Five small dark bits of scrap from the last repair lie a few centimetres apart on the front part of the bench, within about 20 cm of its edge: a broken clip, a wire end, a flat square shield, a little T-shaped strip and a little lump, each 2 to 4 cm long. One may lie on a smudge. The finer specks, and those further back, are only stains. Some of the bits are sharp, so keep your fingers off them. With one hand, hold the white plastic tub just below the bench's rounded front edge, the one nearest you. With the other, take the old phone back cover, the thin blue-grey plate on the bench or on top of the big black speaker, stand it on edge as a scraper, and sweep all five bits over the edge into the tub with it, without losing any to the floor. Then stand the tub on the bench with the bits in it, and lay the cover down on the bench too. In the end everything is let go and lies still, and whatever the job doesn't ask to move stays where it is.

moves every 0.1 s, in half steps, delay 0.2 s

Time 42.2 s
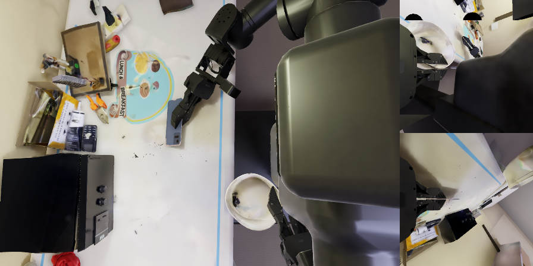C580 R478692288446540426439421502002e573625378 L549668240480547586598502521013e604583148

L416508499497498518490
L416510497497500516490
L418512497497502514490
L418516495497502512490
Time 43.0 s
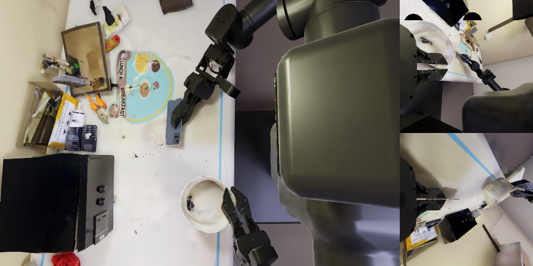C580 R478692288446540426439421502002e573625378 L516673239471545585595521522013e593604142

L476524500e467522488
L486518501e475512490
L494514500
L498506500
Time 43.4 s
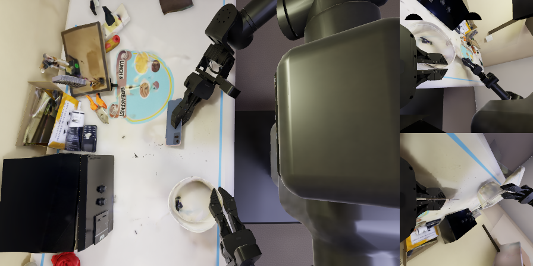C580 R478692288446540426439421502002e573625378 L510678238469545584595523522013e588609140

hold
hold
hold
L500508500
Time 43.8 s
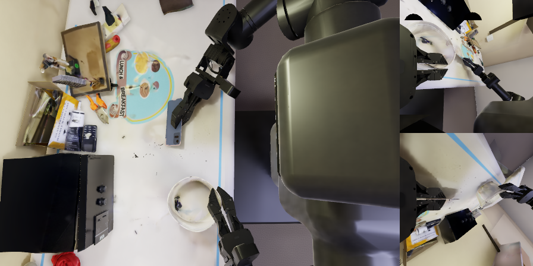C580 R478692288446540426439421502002e573625378 L510679238469545584595523522013e586610140

L500514500
L500514500
L500510500
R500500500500500500514 L500506500500500502520
R500500500500500500512 L502502500500500502520
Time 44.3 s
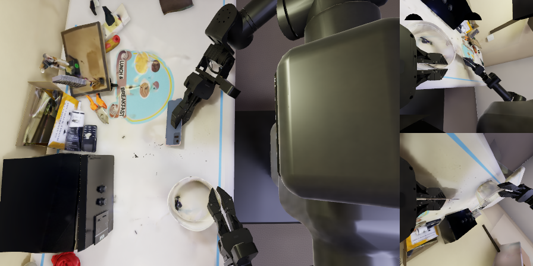C580 R478692288446540426439421502002e573625378 L510681238469545584595523522013e586611140

R500500500500500500510 L502502500500500500517
L502502500498500500507
hold
hold
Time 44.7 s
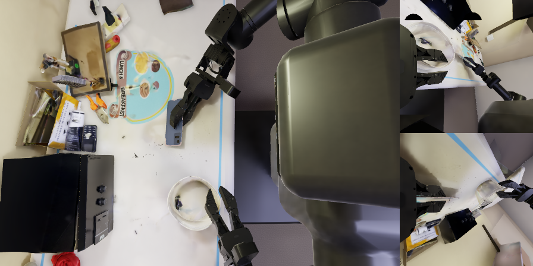C580 R478692288446540426439421502013e573625378 L510681238469545584595524522031e586611140

hold
hold
R506500502 L500494498
R510500501 L502486498
R520498503 L506470494
